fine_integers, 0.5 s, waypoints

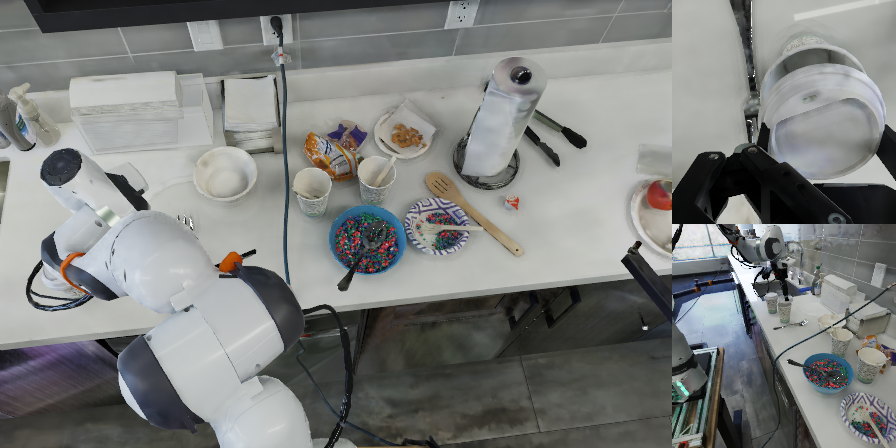R 495 339 151, 14 -3 -99, 10 100 -1, 76. Camera -56 -68 1268, 46 -1 -89, 0 -100 1
49486,33906,15107,1443,29927,-308,7585

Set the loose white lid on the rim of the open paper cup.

48365,33817,13293,1497,29629,-150,6381
